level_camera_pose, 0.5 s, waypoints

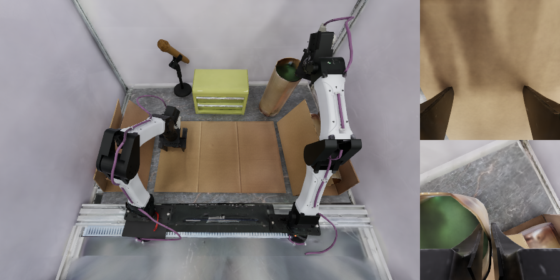R 365 543 619, 30 55 78, 91 6 -40, 10. L -202 836 426, 1 98 19, 100 -1 -5, 80. Camera 853, -3 87 49, 100 3 0
R591636405530555578591506460010 L449709356501598519600499495080

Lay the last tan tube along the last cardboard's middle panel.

R589625401529548583593507464000 L449710355501599517600500496080
